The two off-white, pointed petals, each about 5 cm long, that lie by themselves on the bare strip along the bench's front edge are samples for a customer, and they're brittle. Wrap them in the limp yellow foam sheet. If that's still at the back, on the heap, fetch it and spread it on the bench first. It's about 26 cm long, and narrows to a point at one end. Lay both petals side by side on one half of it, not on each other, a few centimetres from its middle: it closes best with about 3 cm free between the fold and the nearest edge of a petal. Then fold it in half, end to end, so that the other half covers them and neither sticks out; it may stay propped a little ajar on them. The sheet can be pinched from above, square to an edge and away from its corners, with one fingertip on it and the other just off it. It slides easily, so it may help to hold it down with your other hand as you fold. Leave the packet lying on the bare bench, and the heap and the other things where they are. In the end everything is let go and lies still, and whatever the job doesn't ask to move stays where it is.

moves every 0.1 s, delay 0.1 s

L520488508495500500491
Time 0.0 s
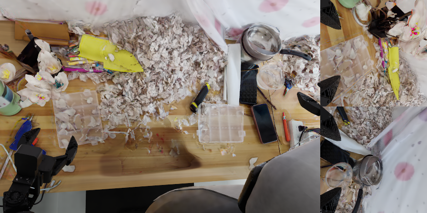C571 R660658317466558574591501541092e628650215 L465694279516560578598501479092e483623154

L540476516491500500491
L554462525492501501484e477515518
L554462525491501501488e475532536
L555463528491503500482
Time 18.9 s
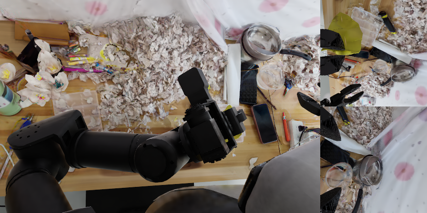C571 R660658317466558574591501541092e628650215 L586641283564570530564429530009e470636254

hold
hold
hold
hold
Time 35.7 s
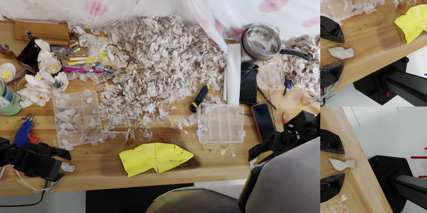C571 R641712253482588457408500539040e674616221 L471712249549586484469500405041e420586215

R499504499 L501504499
R499504500e500499504 L501504499
R500505500e500499504 L500504500
R502504500 L500504500
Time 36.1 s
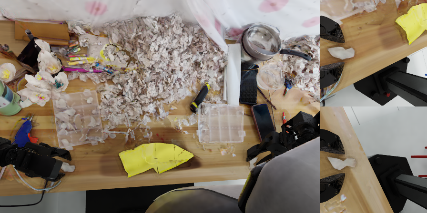C571 R640713253481588457408499539040e674617221 L472713249549586484469500405041e421587215

R500500500 L500500500
hold
R500499499 L500499500
L499498500
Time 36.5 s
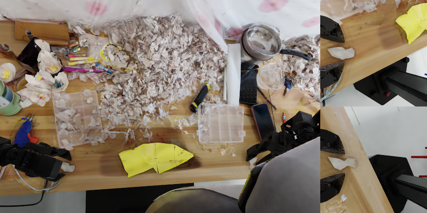C571 R640713253481588457408500539040e674616221 L472713249549586484469500405042e421587215

hold
hold
hold
hold
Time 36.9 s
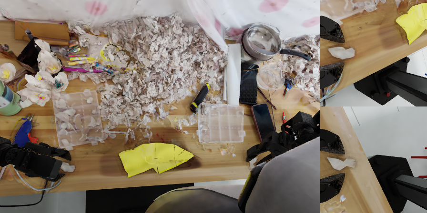C571 R640713253481588457408500539040e674616221 L471713249549586484469500405041e421587215

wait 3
R500498501500499501483 L500499500500500500482
R500497501500499501483 L499498500500500500482
R501498501500500500487 L499498500500500500486
R501500500500500499495 L500499500500500500495
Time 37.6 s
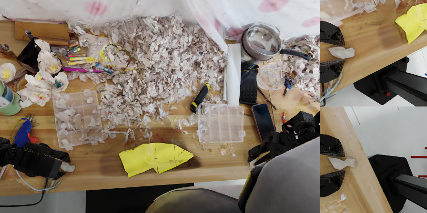C571 R640712253481588457408499539026e674616222 L471712249549586484469500405025e420587215

hold
hold
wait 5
R496484500 L506482501
R491468500 L512463502
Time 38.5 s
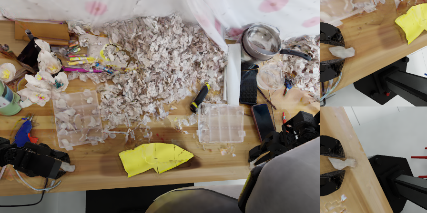C571 R640711253481588457408500539026e676614221 L472710249549585484470500405025e420585216

R482469501500506501500 L533468507499498499500
R474480499500512501500 L552483512498496498500
R466490497500517501500 L568492512497495496500
R462495498500520500500 L571496514497494495500
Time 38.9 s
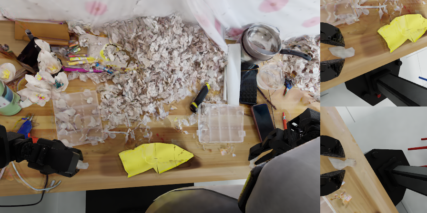C571 R632702254476589460414500551026e679608218 L486702252550585484475497403025e420582216

R459497497499522501500 L572498514497494495500
R457498497499522502500 L571498514497495496500
R457498498500522502500 L572497515497495495500
R457498498500522501500 L572497516498494495500e528567503
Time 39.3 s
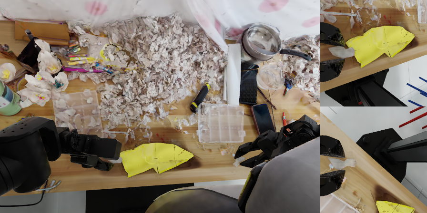C571 R615701255464588471438500578026e676610206 L516702257556582484485491402025e426604218

R456498498500523501500 L571498515498494496500e536568505
R455497499500523502500 L573497513497494495500
R458497498500520502500 L571498514497494495500
R461498498500518502500 L569499513497494496500
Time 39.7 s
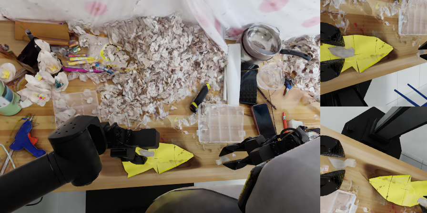C571 R601701256457589483463500593026e670617196 L539703261559579486492488401025e438625220

R467498498500515502500 L553504509499497498500
R472498497500512501500 L539506506
R481498499500508501500 L521508503
R485498499500505502500 L514505502
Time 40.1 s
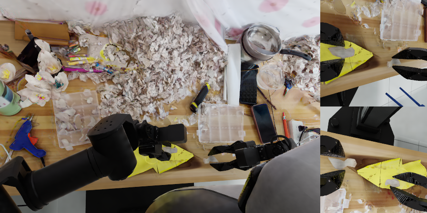C571 R590701256454589492483500598026e662622189 L558705263562577487496486401025e452638226

R494499501 L506503502
R496499500 L503501502
hold
hold
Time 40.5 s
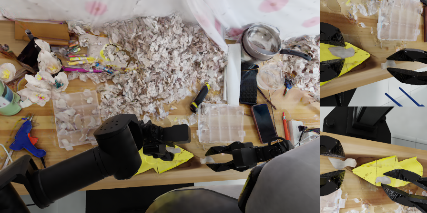C571 R588701256453588493486500599026e661624188 L560706263562577487496486401025e454639227

hold
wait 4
L499508498500497500500
L499515497499495500500
L499514495498497500500
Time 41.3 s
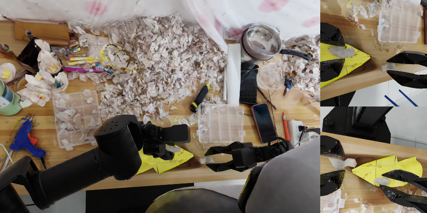C571 R588701256453588493486500599026e660624188 L560709263562578489499487401025e454640225

L500509497
L500503499500500500504
hold
hold
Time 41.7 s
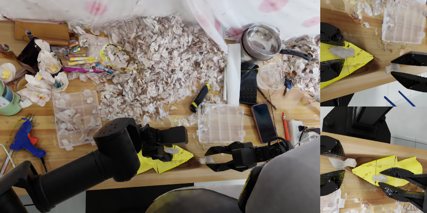C571 R588701256453588493486500599026e660624188 L560711263562578489500486401026e455640224

hold
hold
hold
hold
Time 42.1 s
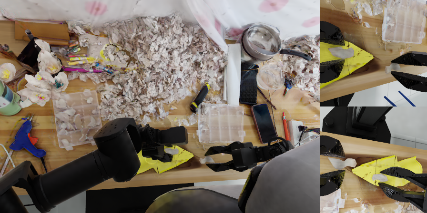C571 R588701256453588493486500599026e660624188 L560711263562578489500486401028e455640224

hold
L496486499
L492471498
R491502499 L482474495503509499500
R481504498 L474485493506519498500
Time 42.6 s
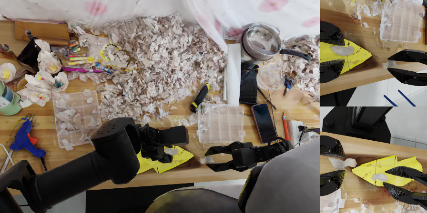C571 R587701256453588494486500599025e659625189 L558702261563577487495487401028e450636225

R475503497 L463499491507525499500
R475503497 L460504490507527500500
R475504497 L458508489507527500500
R475504496 L460507489507527499500
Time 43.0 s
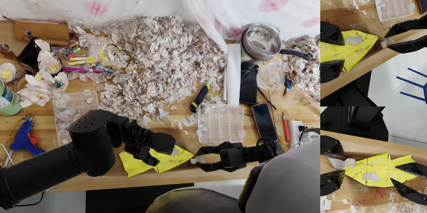C571 R578702256453588494486499599025e655630190 L546702257558577473462497408028e441627228

R476504496 L459507490507526500500
R476505496 L459506491508526500500
R477505496 L461505490507526499500
R478504496 L462506490506525499500
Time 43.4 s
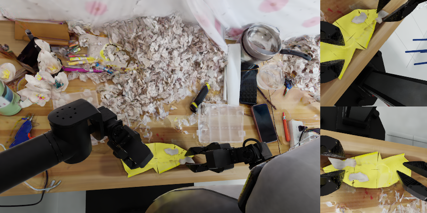C571 R568704255453588494486499599025e649636192 L529703252546579459426509434028e435620230

R483503497 L469505494506521500500e499497502
R486503498 L474504495505517500500e500499501
R492503498 L484501497503511499500
R494502498 L490501499502506500500
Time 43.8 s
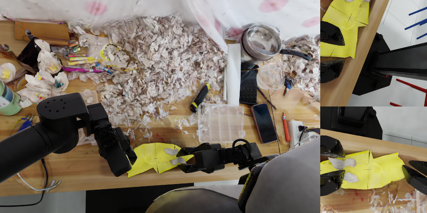C571 R562705255453588494486499599025e644639193 L519705249536581454412514456028e435618231

R498502499 L495501500
L497501500
R501501499 L498500500
R501501498 L498500500
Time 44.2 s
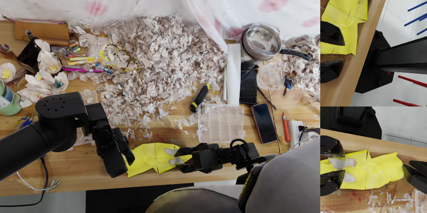C571 R561705254453588494486500599025e644639193 L517705249534582455411514458028e434618231

R501501498
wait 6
R499506500500498500500
R498512500500497500500
R498513501
R499510501500499500500
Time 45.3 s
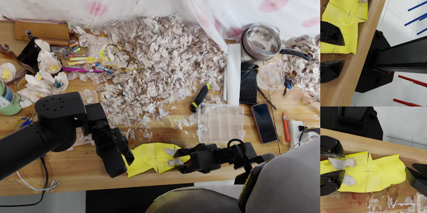C571 R561709254453588492484500599025e644640194 L517705249534582455411514458028e434618231

R498506500
R498503501
R498500501501500500504
R498499502
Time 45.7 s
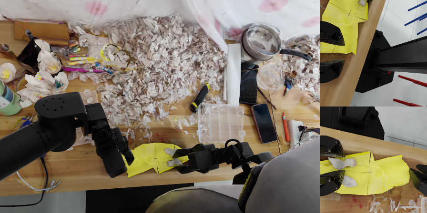C571 R561711254454588492483500598026e643640194 L517705249534582455411514458028e434618231

R498499501
R498499502
R498499502
R499499501
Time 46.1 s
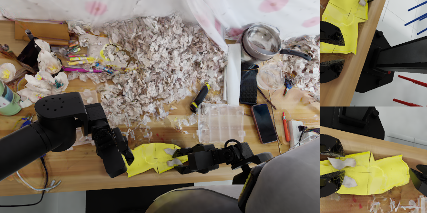C571 R561711254454588492483500598028e643640194 L517705249534582455411514458028e434618231

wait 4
R499489500499500501500
R497478501
R490484504499501509520
R482495505498503517520
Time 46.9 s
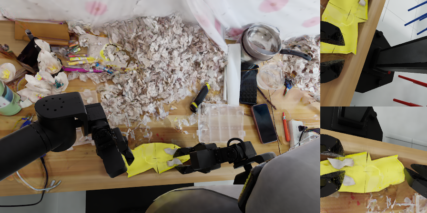C571 R557705254448585491482499598033e643640194 L517705249534582455411514458028e435618231

R486505505497505517533 L500504502500502500500
R486507506497505516523 L500509504
R485508505496505517533 L501512505500503500500
R486510505496505517523 L501512505500504500500
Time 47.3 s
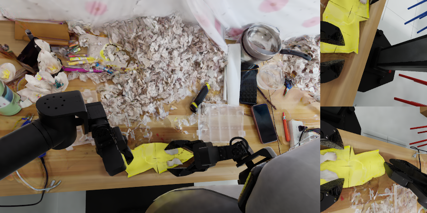C571 R549705257427568493488498599068e643639192 L517708250533582453409514460028e436620233

R492514503497503509516 L502510504
R497516503499501502506 L502508503
R496512502 L501506501
R497512499 L502505501
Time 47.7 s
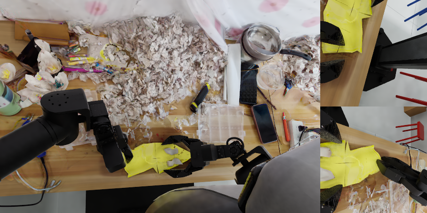C571 R547710258421561493491499600084e641641193 L517711251532582453408513462028e438622234

R498509499 L502503500
R499506500 L502502500
R499503501 L502501500
L502501500
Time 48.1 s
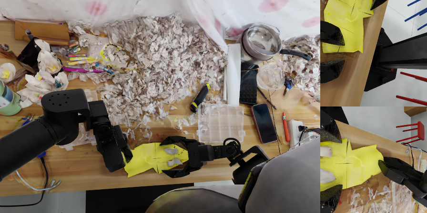C571 R546713257421561493491500600084e640641193 L516712252532582453408513462028e439622235

L502501500
L502501500
hold
hold
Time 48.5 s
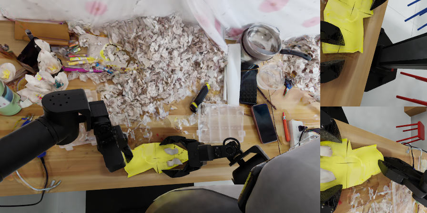C571 R546713257421561493491500600084e640641194 L517712252532582453408514462028e439623235

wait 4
R500501499 L500501500
hold
hold
hold
R498507500 L501507500
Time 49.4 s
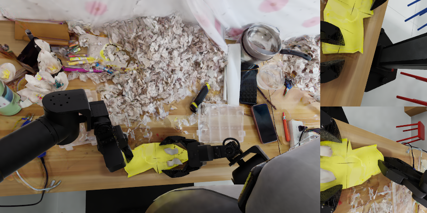C571 R546713257421561493491499600084e640642194 L517712252532582453408514462028e439623235

R497508500 L501508500
R499506500 L500505500500499500471
R501503499 L499502500500499501470
R502503499 L497500499500499501476e500501499
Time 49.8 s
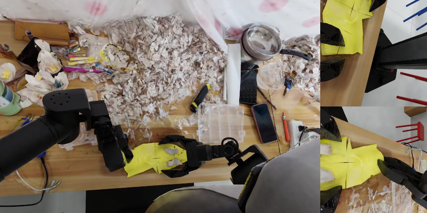C571 R545714258421560493490499600087e639642194 L518712252532582453408515463018e439623235

R502502499 L497500499500499501490
R502502499499501499507 L497500499500500501492
R502502499 L497501499499500501492
R502502499 L498501500499500501492
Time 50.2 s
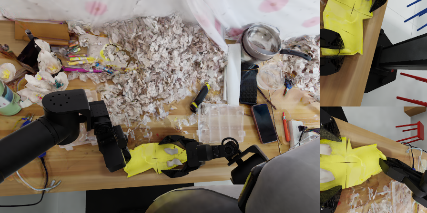C571 R545714258421561493491499600087e639642194 L517712252533582453409515462009e439623234

R502502499 L498502500
R502502499 L498502500
R502502499 L498502500
R502501499 L498502500
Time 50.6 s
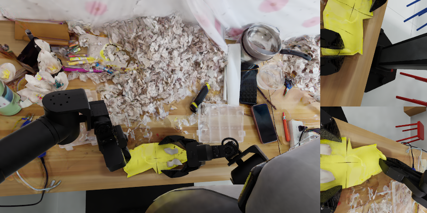C571 R545714258421561493491499600086e639642194 L517712252532582452408514462009e439623235

R502501499 L498502500
R502501499 L498501500
R501501499
R501501500 L498500499
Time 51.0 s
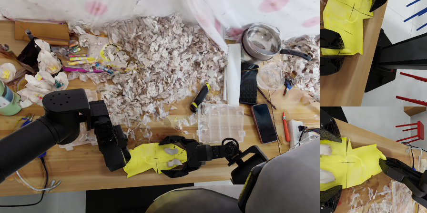C571 R545714258421561493491500600085e639642194 L517712252532582452408514462009e439623235

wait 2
L498501500
hold
L500487500505501500508
L502472500510502500500
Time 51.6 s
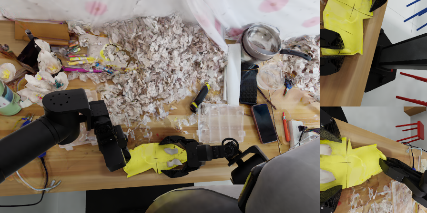C571 R545714258421561493491500600085e639642194 L517712252532582453408514463009e439623234

L508464500510505498500
L512465499507507496500
L516467501503509496500
L521468502500511496500
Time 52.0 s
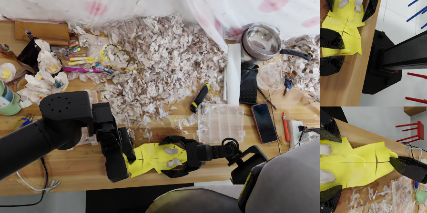C571 R545714257421561493491500600085e639642194 L520699251531586460406520471011e435618233

L529471504501512495500
L533474504503512495500
L535478503503512495500
L537480502503513496500
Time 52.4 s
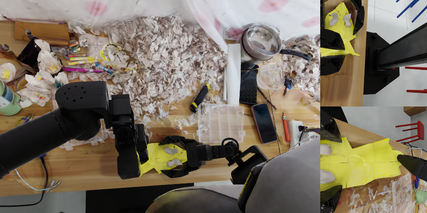C571 R545714257421561493491500600085e639642194 L530689252528586457404524487009e440621239

L533486502503511497500
L530490501502509498500
L520494500501506499500
L515495500501504498500
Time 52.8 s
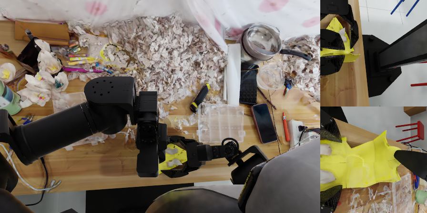C571 R545714257421561493491500600085e639642194 L540685253523587456404527501009e449626247

R501500500 L508497500e503496509
L505498500e500495508
L501498500
L501498499
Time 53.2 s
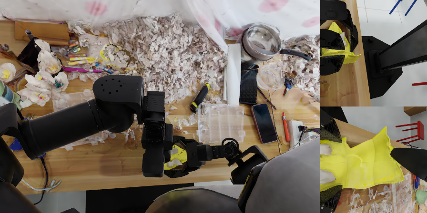C571 R545714257421561493491500600085e639642194 L543684253523587456404527504009e451626250

L502498499
L502498499
L502498500
hold
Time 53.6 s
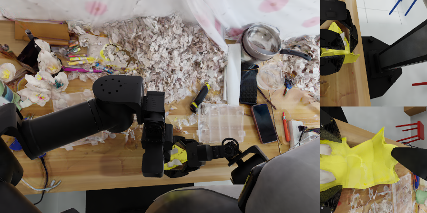C571 R545714257421561493491500600085e639642194 L543684252523587456404528504009e451626250

hold
hold
hold
R501501500
R508498501
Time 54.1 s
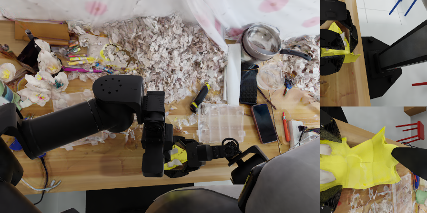C571 R545714257421561493491500600085e640642194 L543684253523587456404528504009e451626250

R516495501
R527497503
R531498504
R532499506
